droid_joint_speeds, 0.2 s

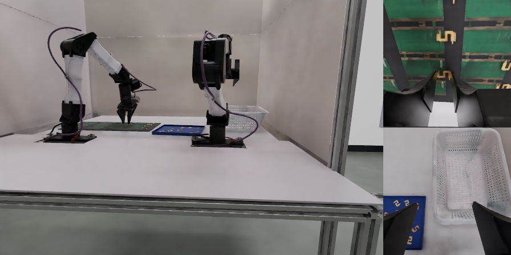R joints -11 34 47 -38 -6 -2, 233 -332 236, 90 -7 -43, -8 -100 0, 94. L joints -28 96 59 -35 -13 -24, 294 174 35, 36 5 -93, -3 -100 -7, 27. Camera -890 -273 226, 98 8 -18, 8 -100 0

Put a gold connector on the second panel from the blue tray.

[0.00, 0.00, 0.00, 0.00, 0.00, 0.00, 0.01, 0.03, 0.01, -0.02, 0.04, 0.01, 0.02, 0.79]
